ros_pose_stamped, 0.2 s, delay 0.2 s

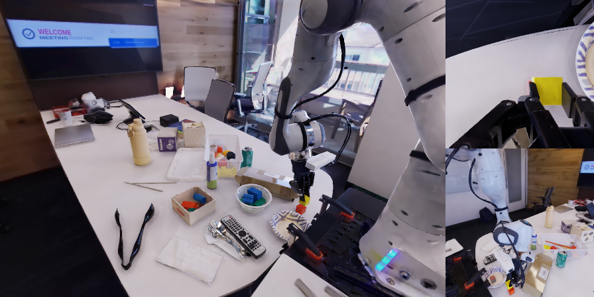R 312 -184 87, -33 2 -94, 11 99 -1, 29. Camera 33 536 657, 65 -61 -46, -67 -74 2
pose: {position: {x: 0.3117, y: -0.1844, z: 0.0869}, orientation: {x: -0.053, y: -0.984, z: -0.002, w: 0.169}}
gripper: {position: 0.0293}

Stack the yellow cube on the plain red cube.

pose: {position: {x: 0.3167, y: -0.1873, z: 0.0851}, orientation: {x: -0.048, y: -0.983, z: -0.005, w: 0.177}}
gripper: {position: 0.0000}
